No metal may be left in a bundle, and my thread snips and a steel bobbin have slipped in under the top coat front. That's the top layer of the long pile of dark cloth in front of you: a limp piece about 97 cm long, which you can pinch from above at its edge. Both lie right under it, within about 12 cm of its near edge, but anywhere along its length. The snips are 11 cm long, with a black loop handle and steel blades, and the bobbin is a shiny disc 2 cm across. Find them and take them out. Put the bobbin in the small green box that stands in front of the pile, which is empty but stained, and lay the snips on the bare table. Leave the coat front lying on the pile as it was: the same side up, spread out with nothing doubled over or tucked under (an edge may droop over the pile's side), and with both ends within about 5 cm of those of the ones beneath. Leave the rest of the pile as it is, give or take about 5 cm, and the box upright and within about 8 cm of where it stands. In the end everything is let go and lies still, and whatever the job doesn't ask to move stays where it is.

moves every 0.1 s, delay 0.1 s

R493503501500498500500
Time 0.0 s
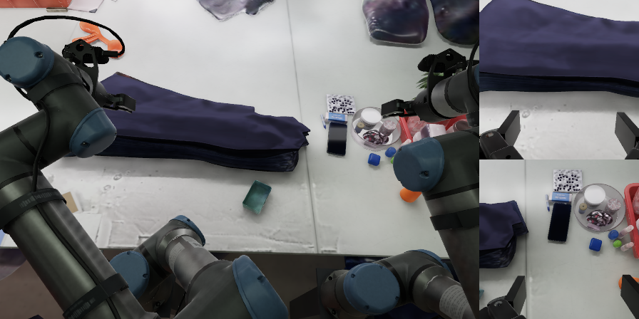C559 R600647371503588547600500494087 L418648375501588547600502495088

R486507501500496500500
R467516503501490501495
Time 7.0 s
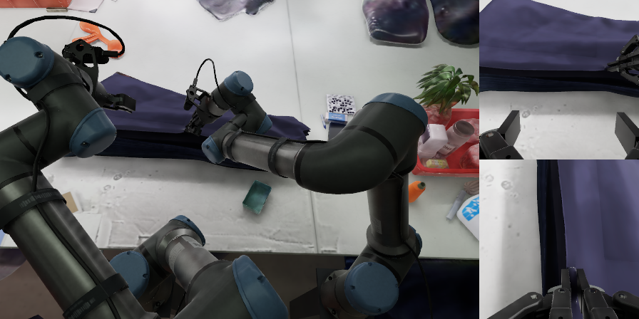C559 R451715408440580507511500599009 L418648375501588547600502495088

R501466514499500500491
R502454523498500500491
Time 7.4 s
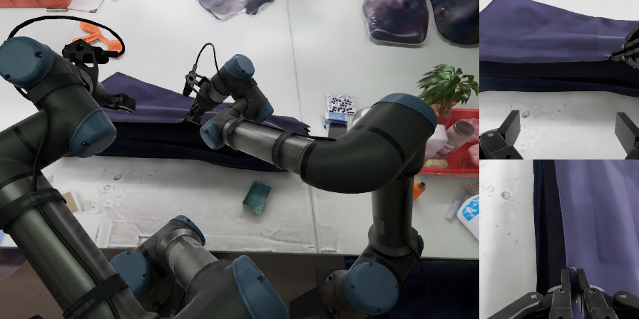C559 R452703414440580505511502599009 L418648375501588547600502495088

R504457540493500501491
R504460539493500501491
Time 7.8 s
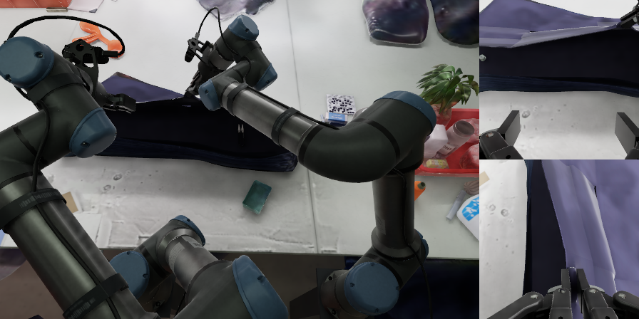C559 R454687428439579499511510599009 L418648375501588547600502495088

R503475532
R503483523
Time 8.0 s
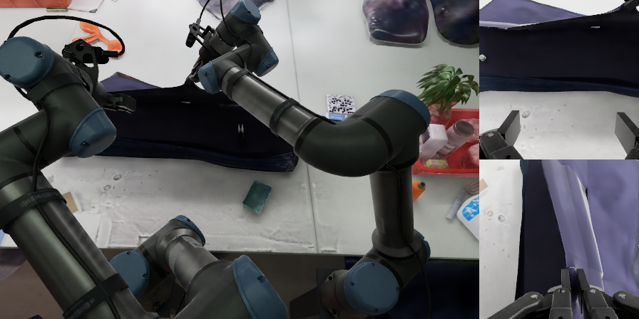C559 R454680435439579499511510599009 L418648375501588547600502495088

R501494510
R500498505
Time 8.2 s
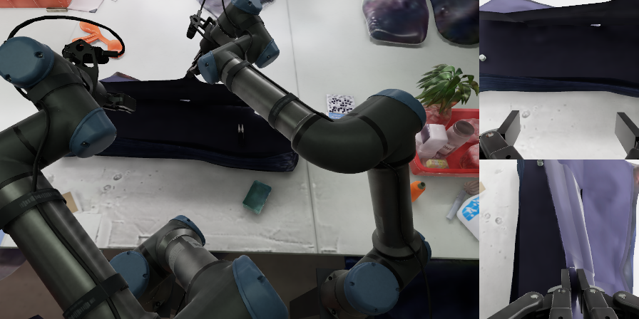C559 R455678439439579499511510599009 L418648375501588547600502495088

hold
hold
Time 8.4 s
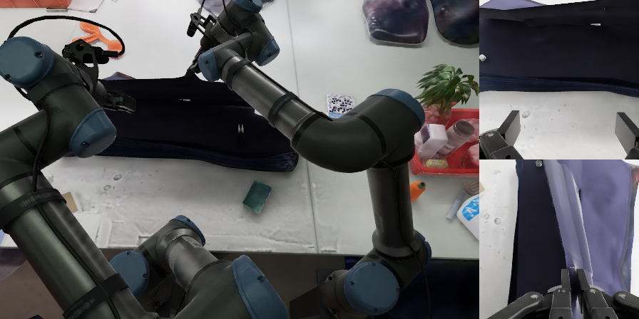C559 R455677439439579499511510599009 L418648375501588547600502495088

hold
hold
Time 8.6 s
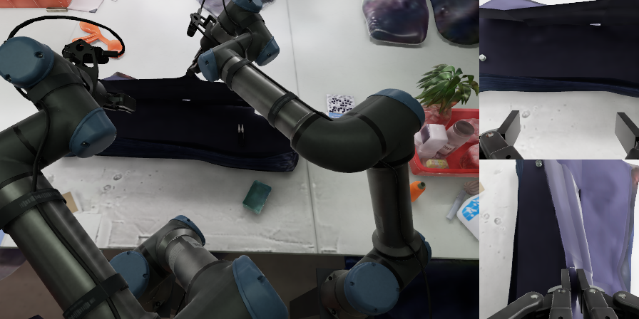C559 R455678439439579499511510599009 L418648375501588547600502495088

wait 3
L495505503
L490510506
L475525514500500500493
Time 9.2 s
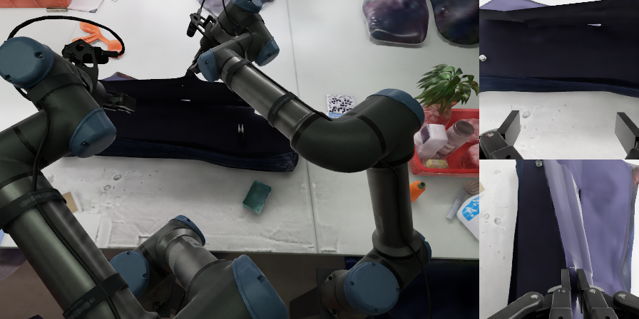C559 R455678439439579499511511599009 L417648376501588547600502495088

L465535519501500500493
L454547525501500499488
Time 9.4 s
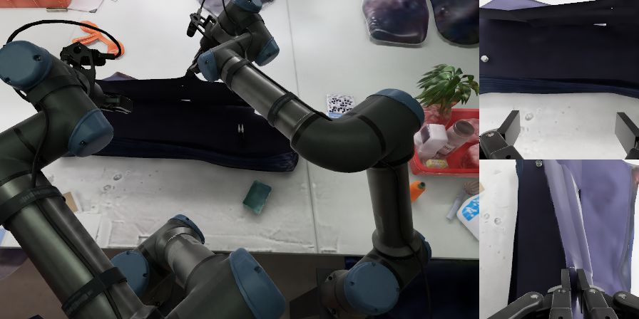C559 R455678439439579499511511599009 L412653378501588547600502495084

L451549527501500499494
L448552529500499499489
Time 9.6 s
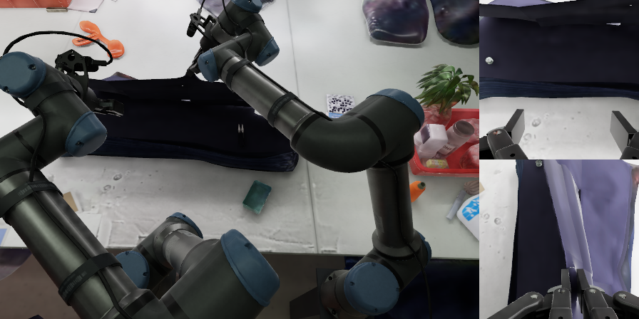C559 R455678439439579499511511599009 L404661383501588548600502495078

L448552529500499500494
L448552529501500499488
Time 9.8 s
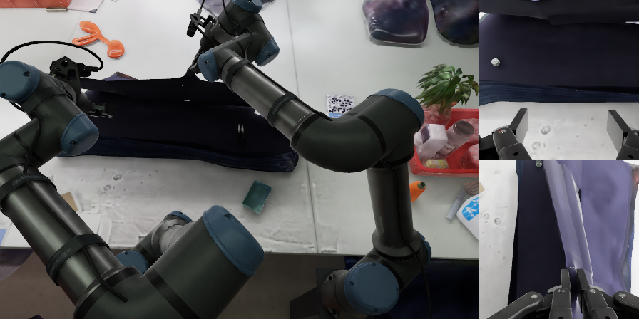C559 R455678439439579499511510599009 L395671389501588548600501495072

L448552529501500499493
L448552529501500499488
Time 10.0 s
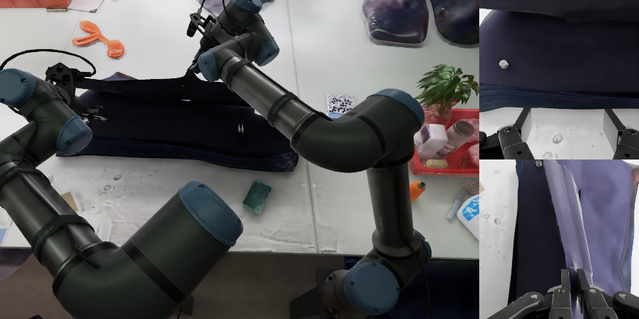C559 R455678439439579499511510599009 L385680394501587548600501495066

L449552528500499500493
L449553528501500500488
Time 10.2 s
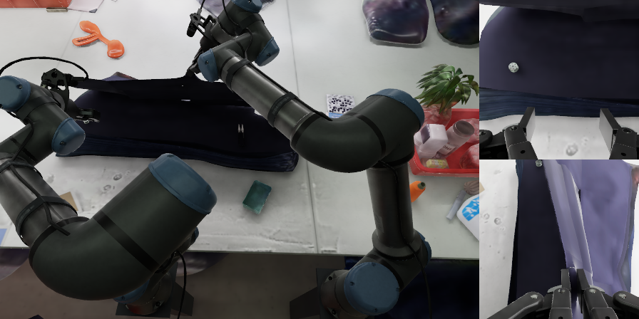C559 R455678439439579499511510599009 L376689400502587549600501495060

L448552528501500500494
L451548527501500499489
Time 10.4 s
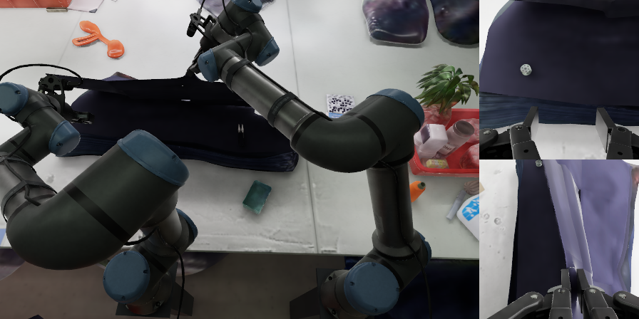C559 R455678439439579499511510599009 L367699405502587549600501496054

L455544525500500499495
L468531518500500499493
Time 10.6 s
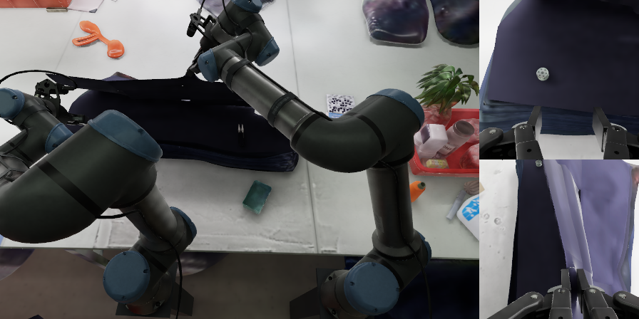C559 R455678439439579499511510599009 L358708410502587550600500496048

L478521512
L490508506
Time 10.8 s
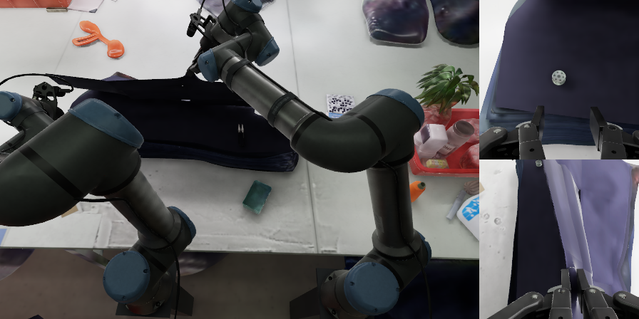C559 R455678439439579499511510599009 L352714413503587549600500495045

L495504503
hold
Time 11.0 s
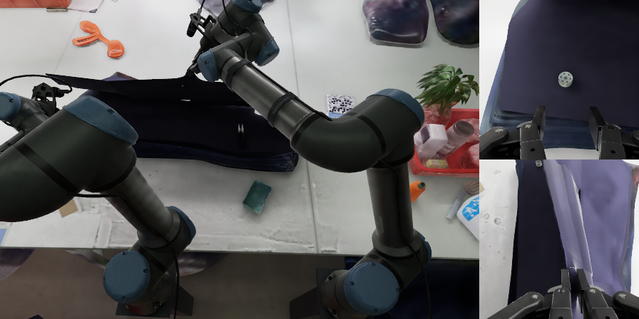C559 R455678439439579499511510599009 L350715414503587549600500496044

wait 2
L500504507
L500508513
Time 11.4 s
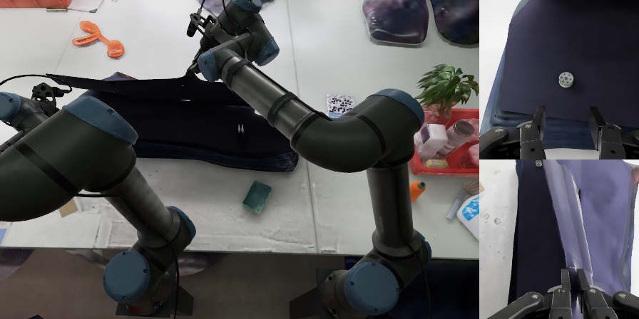C559 R455678439439579499511510599009 L350715414503587550600500496044

L500516527
L500521536
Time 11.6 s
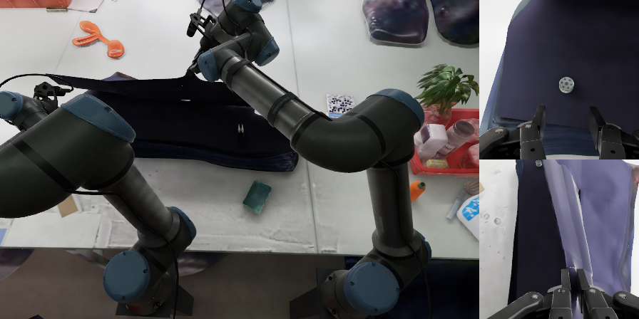C559 R455678439439579499511510599009 L350717417503587550600500496044

L500522533
L501520523
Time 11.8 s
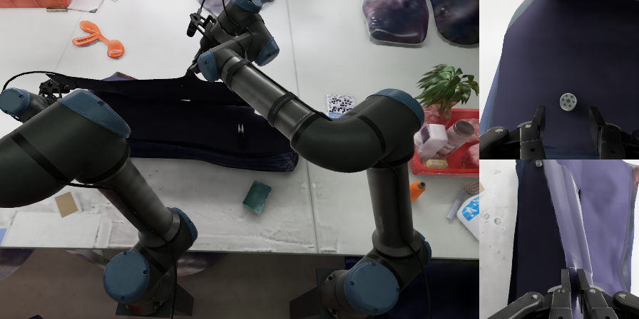C559 R455678439439579499511510599009 L350721424503587550600500495044

L500516512
L501515508
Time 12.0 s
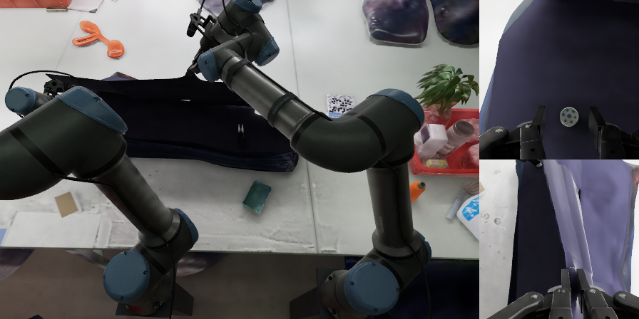C559 R455678439439579499511510599009 L350724428503587550600500495044

L500509503500500500460
L500505501500500500460
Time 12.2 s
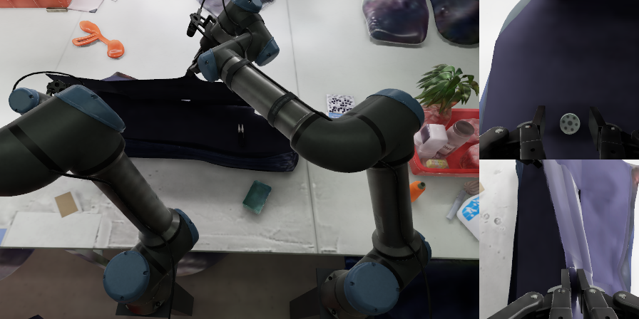C559 R455678439439579499511510599009 L350727429503587550600500495043

L501502500500500500460
L501502500500500500473
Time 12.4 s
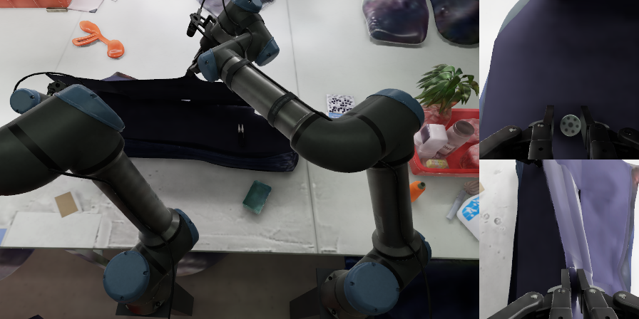C559 R455678439439579499511510599009 L350727429502587550600500495023

L501502499500500500482
L501501499500500500482
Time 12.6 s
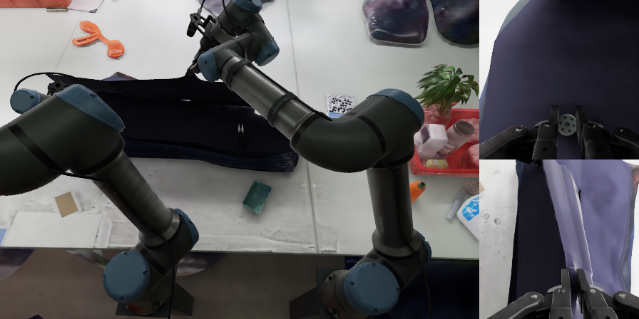C559 R455678439439579499511510599009 L350727429502587550600500496018

L500500499500500500482
L500500500
